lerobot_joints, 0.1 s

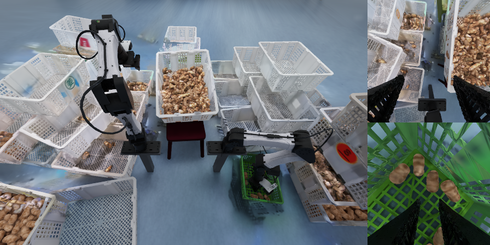R joints -106 166 46 45 20 38, -135 -466 30, -41 -13 -90, -51 85 11, 37. L joints 13 78 100 -85 7 10, 276 275 619, 47 -2 -88, 1 -100 2, 94. Camera -404 7 1039, 62 -1 -78, 0 -100 1
{"right_j1.pos": -106.3, "right_j2.pos": 165.7, "right_j3.pos": 45.6, "right_j4.pos": 45.2, "right_j5.pos": 20.4, "right_j6.pos": 38.5, "right_grip.pos": 39, "left_j1.pos": 12.8, "left_j2.pos": 77.7, "left_j3.pos": 100.0, "left_j4.pos": -85.0, "left_j5.pos": 7.1, "left_j6.pos": 9.9, "left_grip.pos": 100}

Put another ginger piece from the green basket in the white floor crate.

{"right_j1.pos": -108.9, "right_j2.pos": 165.4, "right_j3.pos": 48.6, "right_j4.pos": 42.9, "right_j5.pos": 20.7, "right_j6.pos": 35.5, "right_grip.pos": 38, "left_j1.pos": 12.8, "left_j2.pos": 77.7, "left_j3.pos": 100.0, "left_j4.pos": -85.0, "left_j5.pos": 7.1, "left_j6.pos": 9.9, "left_grip.pos": 100}
